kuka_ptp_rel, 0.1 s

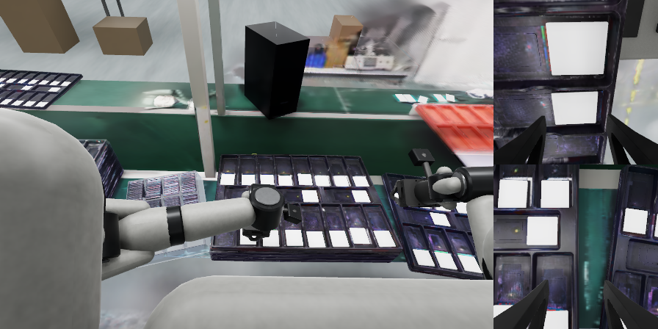R joints 16 34 25 -127 23 76 -17, 469 -382 115, 53 0 -85, 0 -100 0, 47. L joints -26 26 -72 -108 -53 71 -79, 391 28 53, 0 6 -100, -100 1 0, 51. Torso joints 720. Base. Camera 62 56 656, 69 -1 -73, 1 -100 2

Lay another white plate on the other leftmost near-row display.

R: GRIP(48.0)
L: PTP_REL {A1 -0.55, A2 3.53, A3 0.49, A4 -3.09, A5 0.52, A6 -0.02, A7 -0.16}
L: GRIP(52.5)
